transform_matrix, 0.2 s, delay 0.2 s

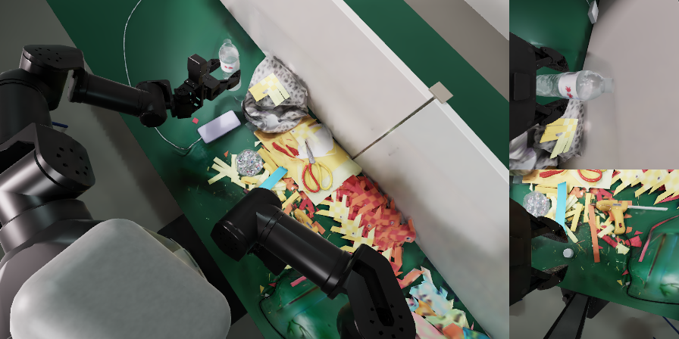R 213 8 88, 0 0 -100, -97 -22 0, 56. L 499 500 126, 88 31 -35, 33 -94 0, 64. Camera 233 -11 940, 14 19 -97, 81 -58 0
right matrix: 0.223 -0.975 -0.003 0.213 -0.975 -0.223 0.000 0.008 0.000 0.003 -1.000 0.088; gripper: 0.056
left matrix: 0.332 0.329 0.884 0.499 0.114 -0.944 0.309 0.500 0.936 -0.002 -0.351 0.126; gripper: 0.064

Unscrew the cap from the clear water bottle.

right matrix: 0.226 -0.974 0.004 0.229 -0.974 -0.226 0.001 -0.034 0.000 -0.004 -1.000 0.136
left matrix: 0.329 0.331 0.885 0.502 0.116 -0.944 0.309 0.500 0.937 0.001 -0.349 0.109; gripper: 0.023
